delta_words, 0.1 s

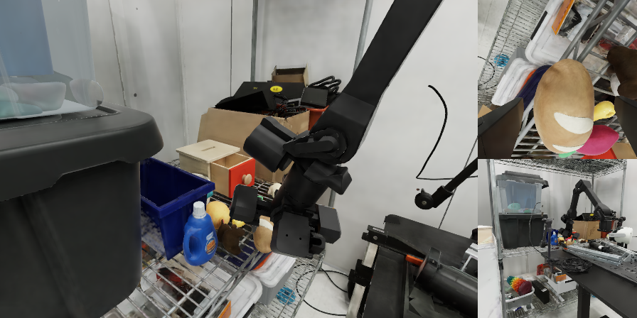R 70 296 368, -19 89 40, -97 -23 5, 65. Camera 357, 1 37 93, 100 -2 0

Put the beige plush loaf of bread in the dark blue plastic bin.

R left 1 down 7 away 1 tipaway 1 tipright 1 close 1
